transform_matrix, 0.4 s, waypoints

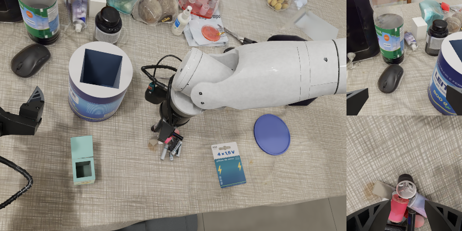R 338 -16 63, 0 0 -100, 86 -50 0, 34. L 360 306 220, 78 -22 -59, -27 -96 0, 90. Camera 148 204 704, 30 -34 -89, -10 -94 32
right matrix: 0.502 0.865 -0.005 0.338 0.865 -0.502 -0.003 -0.016 -0.005 -0.003 -1.000 0.063; gripper: 0.034
left matrix: 0.567 -0.274 0.777 0.360 -0.158 -0.962 -0.223 0.306 0.809 0.004 -0.588 0.220; gripper: 0.090

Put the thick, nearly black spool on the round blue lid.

right matrix: 0.500 0.866 -0.007 0.342 0.866 -0.500 -0.008 -0.008 -0.010 -0.002 -1.000 0.018
